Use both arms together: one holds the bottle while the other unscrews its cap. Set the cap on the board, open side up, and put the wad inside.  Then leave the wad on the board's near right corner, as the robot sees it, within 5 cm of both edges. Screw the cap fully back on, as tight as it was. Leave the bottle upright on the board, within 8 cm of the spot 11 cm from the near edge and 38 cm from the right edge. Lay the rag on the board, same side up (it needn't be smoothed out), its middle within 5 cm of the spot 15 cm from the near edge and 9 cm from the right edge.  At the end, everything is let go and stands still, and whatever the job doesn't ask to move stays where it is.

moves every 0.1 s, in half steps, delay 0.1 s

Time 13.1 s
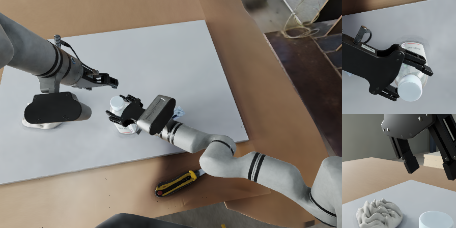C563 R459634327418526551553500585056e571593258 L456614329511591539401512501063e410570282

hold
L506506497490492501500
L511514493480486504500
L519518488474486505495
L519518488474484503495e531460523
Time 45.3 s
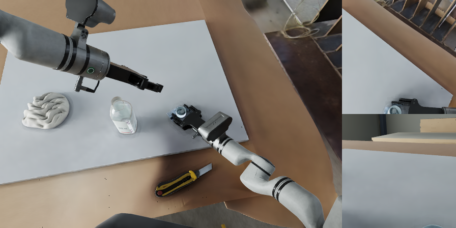C563 R509668340440534572577501564051e579605243 L489606325559576527569470434055e402567277

L494498499
hold
hold
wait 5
R500500500500500500471
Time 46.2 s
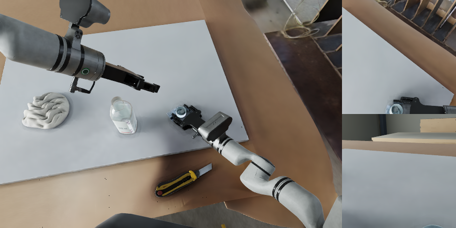C563 R509668340440534572577501564051e579605243 L488605325558576527569471434055e401567276

R500500500500500500471
R500500500500500500481
R500500500500500500486
R500500500500500500486
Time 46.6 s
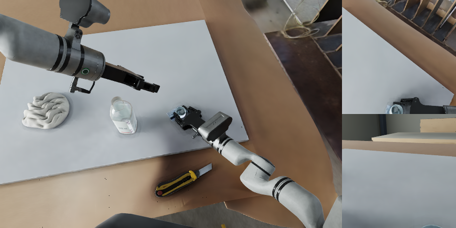C563 R509668340440534572577501564037e579605243 L488605325558576527569471434055e401567276

R500500500500500500486
R502480498
R504460498
R535462490493510509490
R564476483485518514490
R553494486487514510490
